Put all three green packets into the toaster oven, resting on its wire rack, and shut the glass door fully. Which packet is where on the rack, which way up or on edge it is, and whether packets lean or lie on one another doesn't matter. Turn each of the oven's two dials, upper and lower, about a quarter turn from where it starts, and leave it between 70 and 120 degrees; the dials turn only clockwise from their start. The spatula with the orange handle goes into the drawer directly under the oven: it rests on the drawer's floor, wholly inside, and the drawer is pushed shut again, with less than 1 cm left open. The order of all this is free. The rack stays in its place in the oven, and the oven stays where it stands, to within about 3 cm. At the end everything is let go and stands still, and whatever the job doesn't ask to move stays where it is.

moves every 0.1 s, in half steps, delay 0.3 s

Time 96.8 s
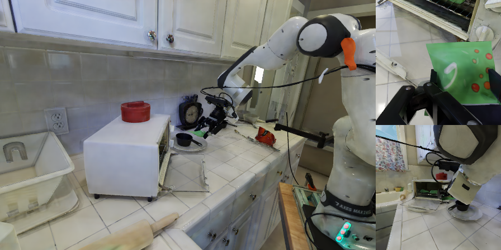C518 R518580455432559456445499584066e604471396

R477494416494534517490
R488498431497526512490
R490498428499526512490
R488496429499530512490
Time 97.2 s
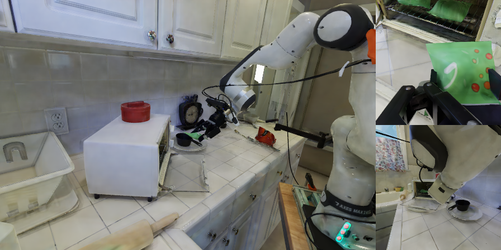C518 R512579445423552463457500590066e610467391

R484494420498532516490
R493500433500526510490
R493500433500526510490
R489498434500528510490
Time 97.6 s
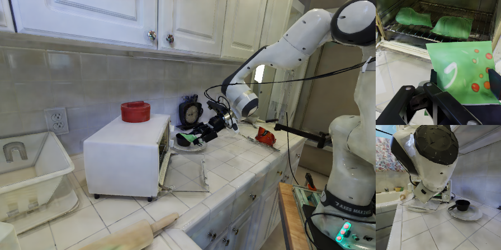C518 R505577432414543473470500595066e615465387

R483498426499530512490
R492504438501524506490
R482510446501520506490
R467510459501518506490
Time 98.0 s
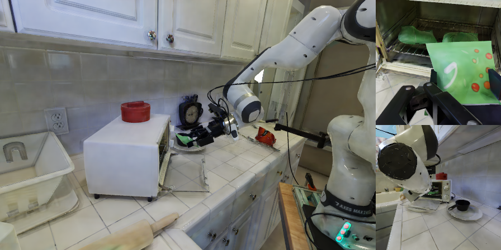C518 R500575423409536481480500598066e618463384

R452512462500520508490
R462520470501514504490
R448528484501510502490
R433532496503506503490
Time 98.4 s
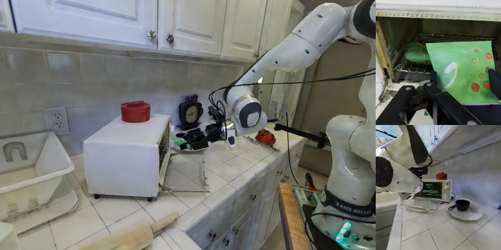C518 R494573414405529489489501599066e617463382

R417534505503506505490
R431538506504506501490
R427544505504506499490
R425544505504504499490
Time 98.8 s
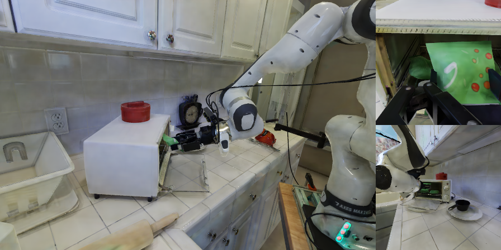C518 R484571410403522492492501600066e611465380

R422540506504504501490
R435538507
R443540507501506496490
R453538507501506494490
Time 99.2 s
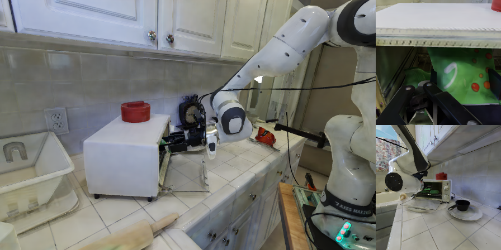C518 R474572409402520492492501600066e603468379

R461536507499506494490
R469536509499506494490
R475536510500506492490e468518503
R481534510500506492490e472518504
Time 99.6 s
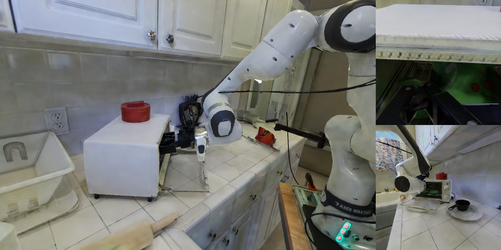C518 R464573408402518492492499600066e595471378

R483534512500506492490
R486534515500508492490
R488534518500508492490
R492536517500508492490
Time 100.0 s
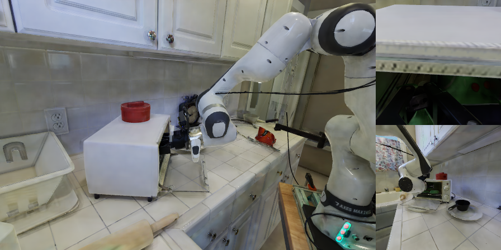C518 R460574407402517491491499600066e592473378

R498534516500508490490
R502534517500508490522
R506532516500508490522
R506532516498508491522
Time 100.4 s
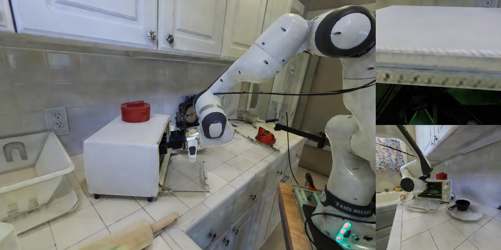C518 R458574407402517492491499600066e590474378

R508532516498508491515
R507528512499506494507
R504520507
R501510504
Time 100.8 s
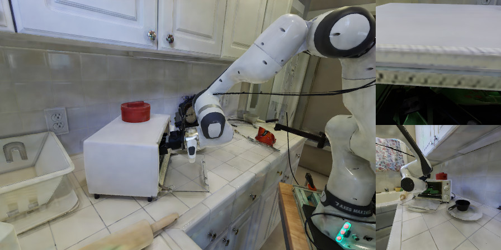C518 R458575408402518493493499600084e590475378

hold
hold
R500496500
hold
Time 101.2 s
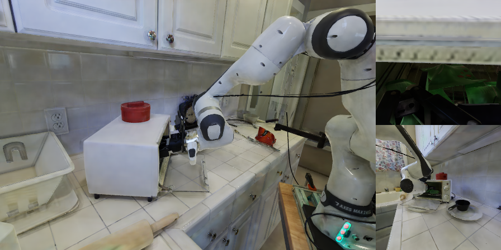C518 R458578409402521495495500600088e589475378

hold
hold
hold
hold
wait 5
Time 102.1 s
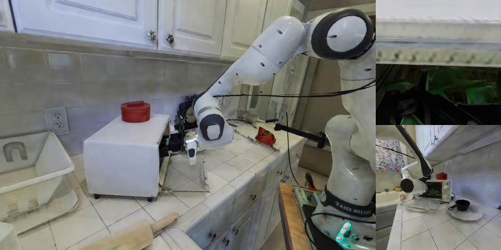C518 R458578409402521495495500600088e589475378

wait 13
R533496502
R561492502
R567490504
R582484503
R590480501
R600480501
R581482499
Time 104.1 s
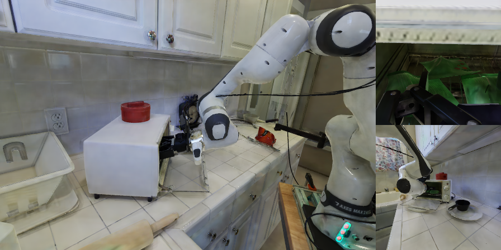C518 R464579410402522496496500600088e593473379

R582480499
R585480498
R595480500
R576482500
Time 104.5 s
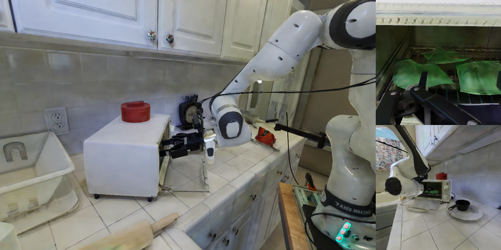C518 R476577411402522497497500600088e601468380

R579484506500496500493
R582488509499496498493
R593492516499496496495
R572492515
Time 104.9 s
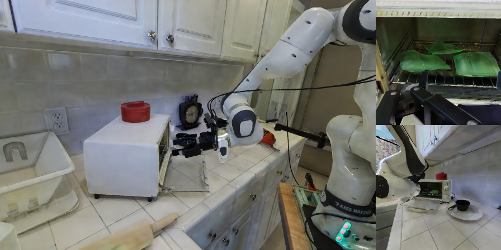C518 R488576411403522497497499600087e610465381

R573500523498500491481
R573510532499502487481
R579518541498502481483
R560512535497502485493
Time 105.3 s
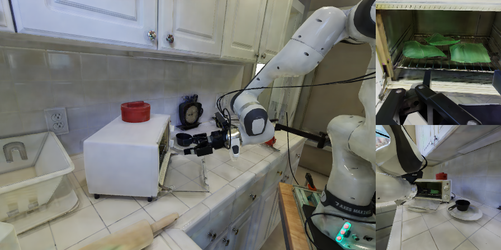C518 R499576414403524496496499600079e619463382

R558516541496502483476
R559522545494504480476
R565530555495504476480
R551522545496504483488
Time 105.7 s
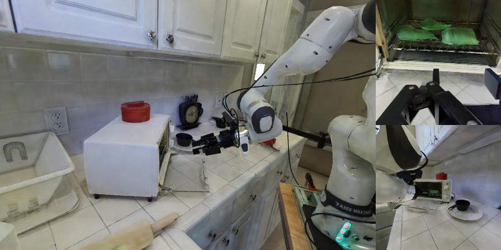C518 R510579419405532498497498600060e625462383

R552524547496504481474
R556528550495504478477
R564534558494506474480
R548524548494506480489
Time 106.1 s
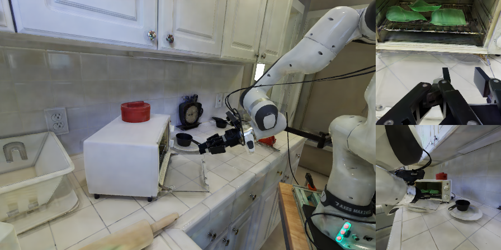C518 R518583425409541500499498600036e629462383

R542534547496506483484
R534544545497504485486
R534554545495504485488
R527552541495504485500
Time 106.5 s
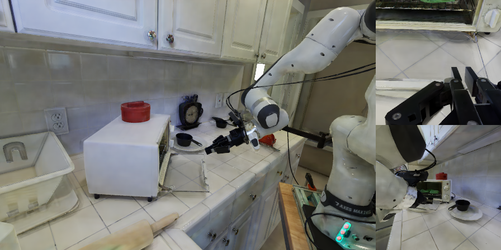C518 R526588431414550502501499600013e630462384

R512556534496502489500
R500552527496500493500
R492548527
R489546528
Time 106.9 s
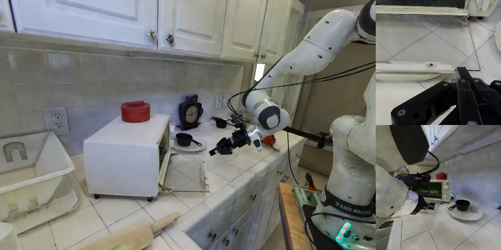C518 R532593435416555503503499600000e628462385

R489540530
R489536530
R489534530
R489532530
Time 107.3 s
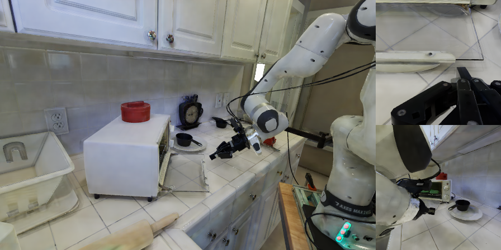C518 R532598435418557502502500600000e623463386

R489530528
R491524529
R492518527
R492512527
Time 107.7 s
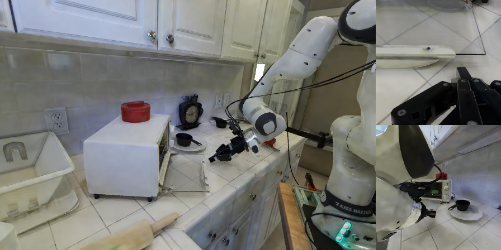C518 R532602435418557501502501600000e618464387

R492510527
R492508525
R492508525
R493508521
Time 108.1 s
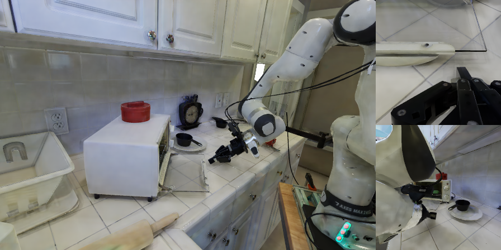C518 R532603436418557501502501600000e615465388

R495508513
R497506505
R499504498
R499500496
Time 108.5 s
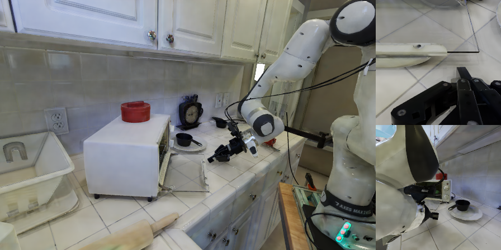C518 R531604439418557502503500600000e614465388

R499498494
R499496496
R499496496
R501496496
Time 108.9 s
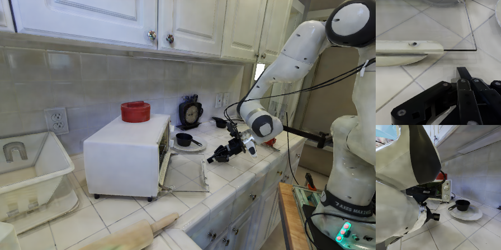C518 R531605440418557502503500600000e612466389

R500496498
R500496498
R500496498
R500496498
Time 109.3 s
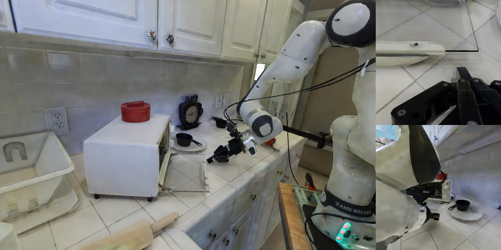C518 R531605439418557502503500600000e612466389

R500496498
R502496499
R502496499
R502496499
hold
hold
R502500499
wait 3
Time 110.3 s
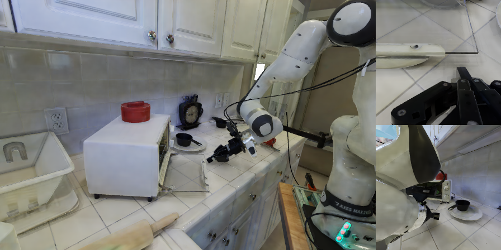C518 R530604439418557502503500600000e612466388

R485502501
R468500503
R454492503
R445486505
R448470504
R453456505
R450428504
